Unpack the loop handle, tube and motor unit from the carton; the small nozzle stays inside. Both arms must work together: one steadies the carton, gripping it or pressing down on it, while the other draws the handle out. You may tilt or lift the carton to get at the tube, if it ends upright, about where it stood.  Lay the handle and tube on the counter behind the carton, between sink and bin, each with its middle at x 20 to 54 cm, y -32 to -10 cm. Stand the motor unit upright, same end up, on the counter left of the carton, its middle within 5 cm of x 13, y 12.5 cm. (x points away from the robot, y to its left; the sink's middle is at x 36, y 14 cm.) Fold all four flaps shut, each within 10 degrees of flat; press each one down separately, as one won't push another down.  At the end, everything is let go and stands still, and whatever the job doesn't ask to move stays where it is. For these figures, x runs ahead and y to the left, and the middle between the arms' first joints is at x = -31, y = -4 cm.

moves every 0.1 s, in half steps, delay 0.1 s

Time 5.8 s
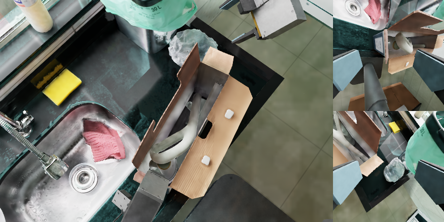C571 R534657351441580492466484593082e634577335 L492665260513588546545453576082e480658199

R416494356490480488500e401484453
R430498354490480488500e409490449
R441502358490482488500e419494448
R455506365490484488500e429498451
R466510374490486488500e436502453
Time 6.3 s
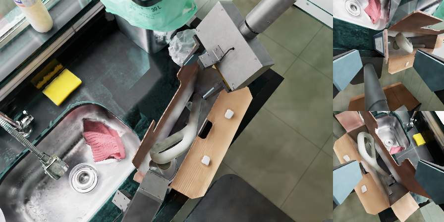C571 R518656317451584476451497587082e613573325 L492665260513588546545453576082e480658199

R476510386492488488500e445502455
R483510401494490490500e455504460
R488508415495490491500e463504466
R492508433496492493500e471504472
R496506453496494495500e480504480
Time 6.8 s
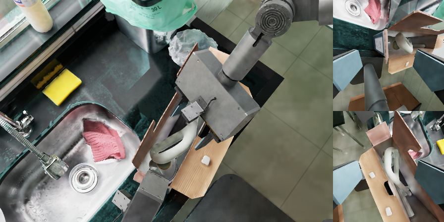C571 R513658291462586466443508582082e601574315 L492665260513588546545453576082e480658199

R499504474e489502491
R501502492e496502495
hold
hold
hold
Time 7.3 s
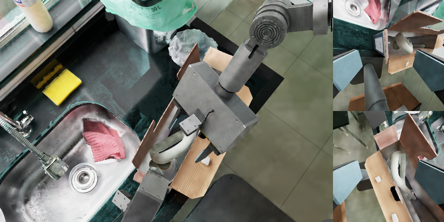C571 R512658286464586463442510581082e598575312 L492665260513588546545453576082e480657199

hold
R496510498500500500493
R492518499500502500493
R492524499500502497489
R492526499500500497491 Le463486482
R489526499500502500488 L501508504500498500486e454488474
R490526498500502500491 L495518504500498503486
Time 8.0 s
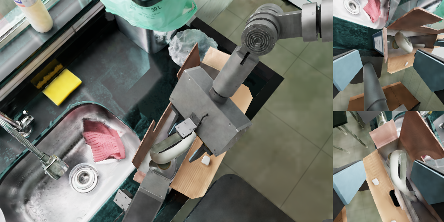C571 R510663286464586464443510582065e595577312 L492665260512588546544453577075e476657197

R490524498500500500487 L504522507500500500479
R490526498500502500490 L506526510499500498484e473500481
R490526501500502500488 L505526512499500498484e468496478
R492526499500500500491 L501526510500498500489
R490526498500500500489 L506526510499500498490
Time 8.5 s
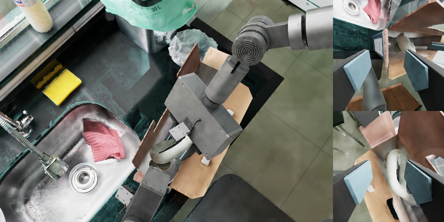C571 R508669285464586464444510582048e592581313 L493671263512588547544453577050e472657194

R492524497500502500492 L508526509499500498493e481498484
R496514498 L505516506e474490482
R496514498499500498494 L501516502499500498494
R495518497499500498494 L505518506499500498494
R497518497 L505518506
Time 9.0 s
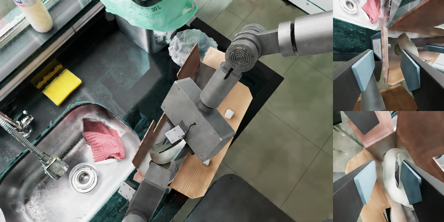C571 R506674285464586465445511583036e589584313 L494675265512588547543453577040e470658192

R497516497 L505516506499500498494e485494489
R497514497 L507516505499500498495e482494489
R499514496 L503516503
R497512497 L504514502
R497512497 L504512502500500497494
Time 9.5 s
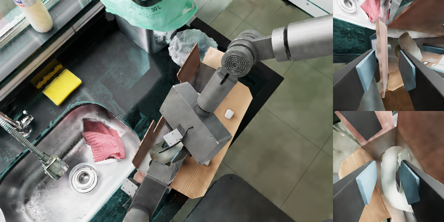C571 R505678284464586464445511583034e588586314 L494679267512588546544454577035e469659191

R500510497 L504512502500500497494
R500510497 L504512502
R500508497 L504512502
R500508497 L504510502
R499506498 L506510500
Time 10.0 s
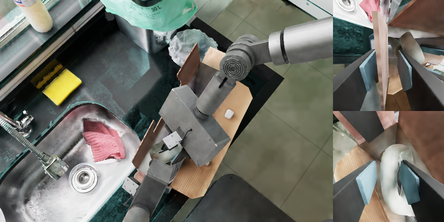C571 R505680283464586464445511583034e587587314 L494681268512588547543453577030e470660191

R499506498 L506508500
R500506497 L506508500499500498495
R500506497 L503508500499500498495e489492494
R500504500 L503506500e489492494
R500504500 L502506499
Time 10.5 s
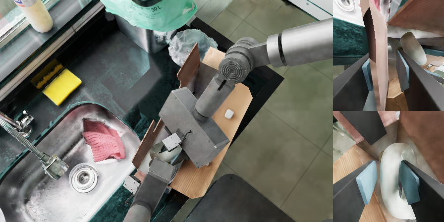C571 R504682283464586464445511583034e586588314 L495682269511588547544453577026e470660191

R499504498 L504508499
R500506497 L506508500
R500506497 L504508499
R499504498 L504508499
R500504500 L504508502
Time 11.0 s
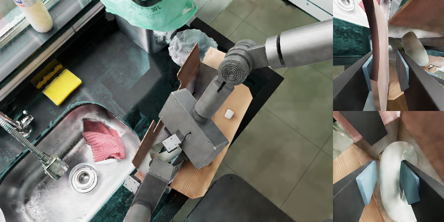C571 R504683283464586464445511583034e586589314 L495683269512588547544453577026e469660191

R502504499 L503506500
R500502500500500500495 L503504497499500498495
R500502500500500500495 L504502499499500498495
R500500500501500502494 L504504499500500497494
L504504499
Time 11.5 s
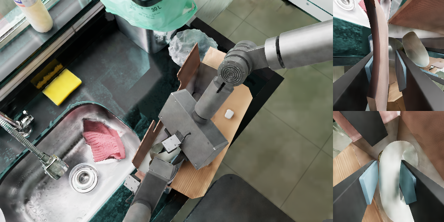C571 R504684283463586465445510583029e586589314 L495684270512588547543453577022e470660191

R500500500500500500494 L502502499499500498495
R500502500500500500495
R500502500500500500490 L502502499500500500494
R500500500500500500490 L500502500500500500495
R500500500500500500484 L500502500500500500495
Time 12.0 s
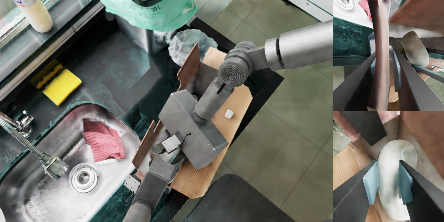C571 R504684282463586465445510583026e586589314 L495685270512588546543453577014e469660190

R500500500500500500484
R500500500500500500475
R500502500500500500475 L501502502
R500502500500500500475
hold
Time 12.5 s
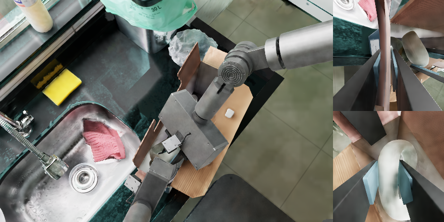C571 R504684283463586465445510583026e586589314 L495685270512588546544453577011e469660190

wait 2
R500490500
R501480502
R501476502
R500474500
R500472503
R500472503
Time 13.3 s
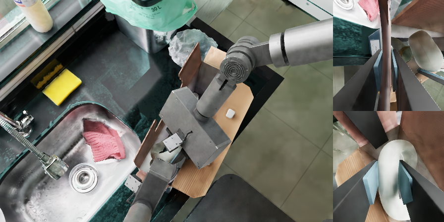C571 R505679282464586465444510582025e587586313 L495685270512588546544453577011e469660190

R500472500
R500472500
R500472503
R500472503
R501472502
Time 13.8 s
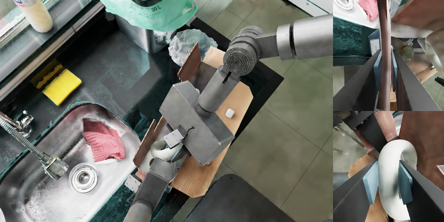C571 R505672283464586465444510582025e589583311 L495685270512588546544453577011e469660190

R500472500
R498472501
R500472503
R500472503
R501472502
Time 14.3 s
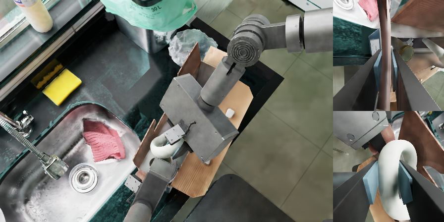C571 R505664283464586465444510582025e591579310 L495685270512588546544453577011e469660190

R501472502
R498472501
R498470501
R501472502
R501472502
